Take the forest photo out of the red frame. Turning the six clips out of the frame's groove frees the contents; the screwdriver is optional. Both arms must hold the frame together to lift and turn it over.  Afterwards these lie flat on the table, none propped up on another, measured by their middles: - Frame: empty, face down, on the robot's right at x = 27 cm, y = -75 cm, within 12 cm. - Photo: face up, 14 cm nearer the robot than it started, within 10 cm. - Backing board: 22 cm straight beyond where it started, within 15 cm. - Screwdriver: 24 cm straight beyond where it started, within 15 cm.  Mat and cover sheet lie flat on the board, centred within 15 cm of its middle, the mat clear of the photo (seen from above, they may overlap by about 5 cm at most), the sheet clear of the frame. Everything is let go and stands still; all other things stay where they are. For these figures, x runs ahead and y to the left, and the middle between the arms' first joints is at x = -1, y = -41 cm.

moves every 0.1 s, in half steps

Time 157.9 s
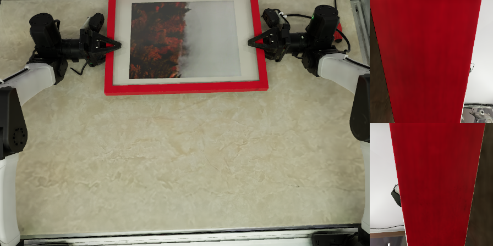C575 R544682356400503500503600500019 L456681355600504505504400503019

R499488498 L500494490502506499490
R499488498 L500494493
R500488500 L500494493
R500488500 L500494493
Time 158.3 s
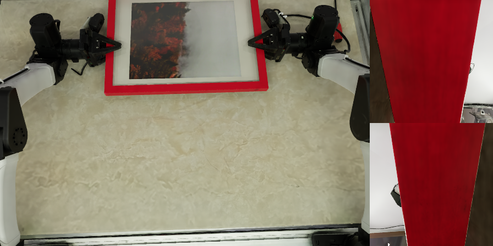C575 R544682356400503500503600500019 L456681355600504505504400503019

R500480500503498500514 L500494493
R500472500501498502510 L500494493
R499472498501498502508 L500494493
R501472494497494502500 L500494493
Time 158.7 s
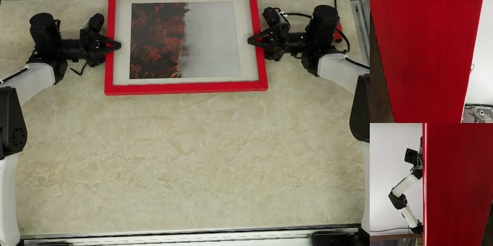C575 R544682357400504503504600503030 L456681355600504505504400504019

R511474492496498501500 L501494494
R523472491497504500500 L501494494
R523472491 L501494494
R527472493497506500500 L499494496
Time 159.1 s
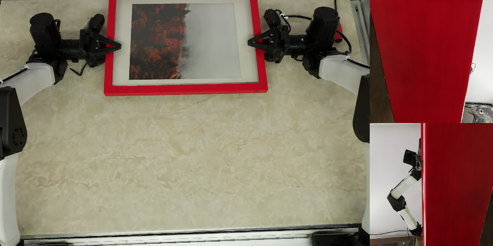C575 R544682356400506505506600502029 L456681354600504504504400504019

R532474500499508498500 L500494497
R537474501499508498500 L502496499
R541474503499510498500 L500496500
R545474505499510498500 L500496500
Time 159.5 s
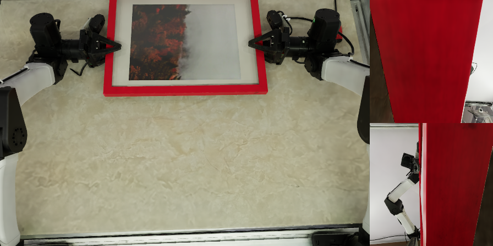C575 R545682355401508510509600502029 L456681354600504503504400504019

R548474506499512498500 L501496502
R545476505498510501500 L500496503
R539476504497506502500 L500496503
R531476503 L500496503
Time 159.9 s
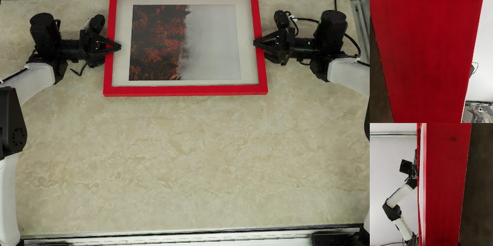C575 R548682355402511515511599502029 L456681354600504502504400504019

R526476502 L500496503
R523476501 L500496503
R523476501 L500496503
R523476501 L500496503
R522478500 L500496503
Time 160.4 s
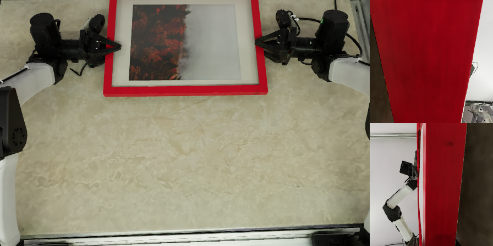C575 R550681356402511516511599502029 L456681354600504502504400504019

R516478499498496504500 L500496503
R508482494498496504500
R497490492498494504500
R493498493497496502500 L500504503
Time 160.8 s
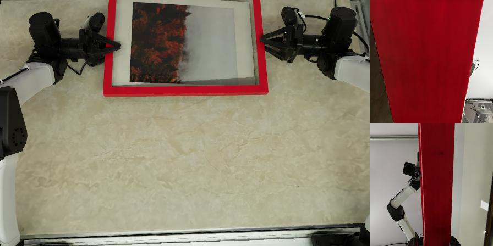C575 R552678356402509516510599502029 L456680354600503501503400500019

R493502493 L500506503494498502490
R492502496 L500506503494498502490
R492502496 L500506503494498502490
R493502497 L500506503
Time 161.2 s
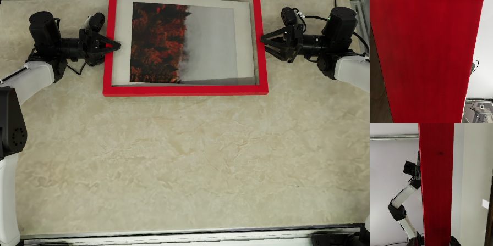C575 R552678356402509516509600500029 L456680354600503501503400501019

R493502497 L500506503
R495502496 L500504503
R496502498 L500504503
L501504502
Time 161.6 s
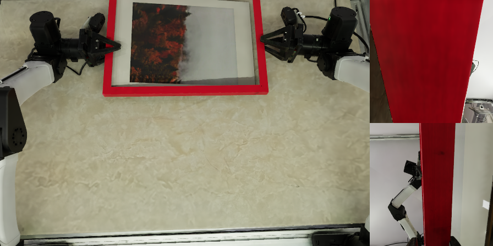C575 R552678356402509516509600501029 L456680354600503501503400502019

L500504503
hold
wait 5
R499504498
R499504498500498500516 L501496502
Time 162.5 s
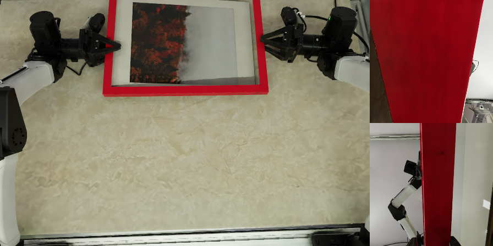C575 R552678356402509516509600501032 L456680354600504501504400502019

R499504498500498500516 L501488502
R500504500500500500510 L501482502
R501508502 L500472500
R484510501497492502500 L500472500
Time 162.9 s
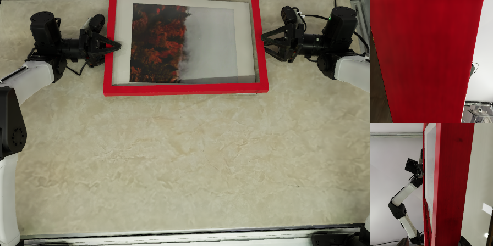C575 R552677356401508515509600503044 L456681354600504502504400505019

R471514501496484505500 L500472500
R471516501496484505500 L502476499
R462526495492480506500 L502484496
R458534488487480506500 L504492495
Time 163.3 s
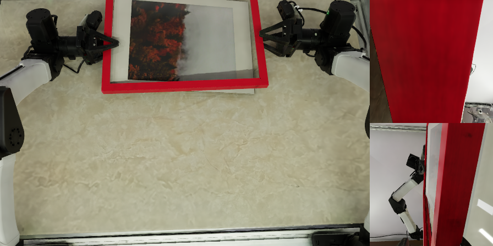C575 R550675358401505509506600508044 L455678355600504504504400504019

R458536488485480506500 L503492493
R465538488483484504500 L503492493
R477536492484490501500 L503492493
R491534497486496500500 L503490493
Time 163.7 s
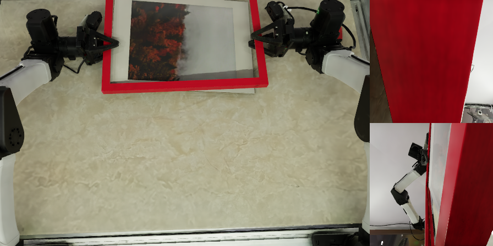C575 R545676356400502500502600507044 L455679355600505504504400505019

R494534499487500499500 L504490495
R496534501487500499500 L504490495
R496534501487502499500 L504498495
R496534501487502499500 L504504495
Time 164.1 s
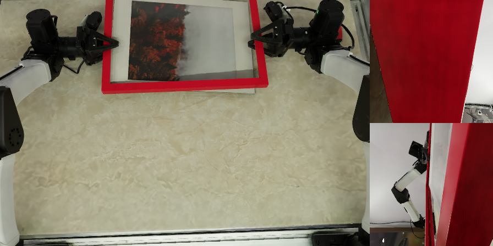C575 R545677356400502498502600506044 L455679355600505504504400505019

R497530500489504498500 L502504496
R501524502491504497465 L503508498506502498490
R502514503493504497465 L503514498506502498490
R503510505496504498478 L503514498506502498490
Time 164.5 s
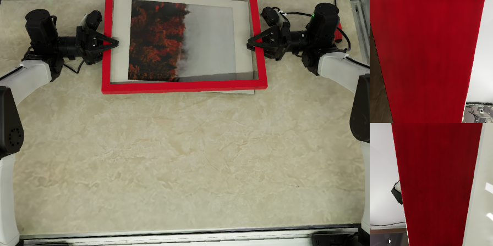C575 R544680355400502498502600500020 L455678355600504504504400502019

R503502505503504498491 L503520498
R503502505503504498491 L503518498
R503502505502504499491 L503518498
R501498504 L503518498
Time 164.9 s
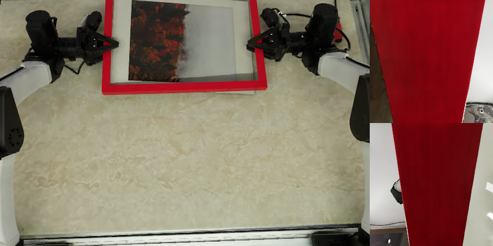C575 R544680355400502497502600500020 L455679354600504504504400502019

R501496504 L502516499
R501496504 L502516499
R501496504 L502516499
R501496504 L502516499
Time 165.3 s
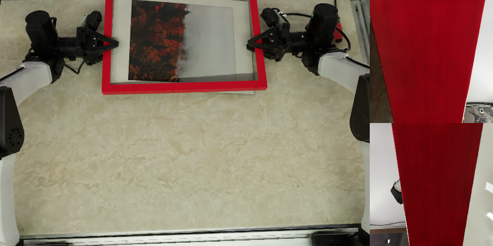C575 R544680355400502498502600501020 L455678355600504504504400502019

R500496503 L502516499
R501496504 L502514499
R499494506 L502512499
R499492506 L502510499
